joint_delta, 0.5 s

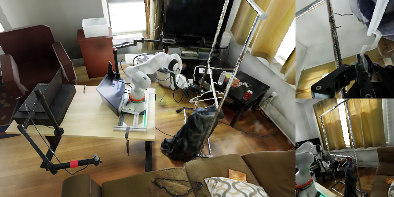R joints 44 73 1 -82 -97 78 89, 620 223 346, 70 -69 20, 41 15 -90, 6. Camera 138 -1131 1560, -4 72 -70, 100 5 0

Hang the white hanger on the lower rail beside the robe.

R507574488581484497488494
